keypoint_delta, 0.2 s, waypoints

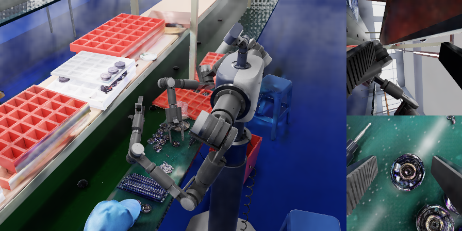R 21 1256 1582, 11 87 -48, -97 1 -22, 63. L -160 959 1529, 8 -31 95, -4 -95 -30, 73. Camera 1289, 0 56 83, 100 0 0

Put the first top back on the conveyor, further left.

R500473501502500499493498497 L500500500500496499500504501
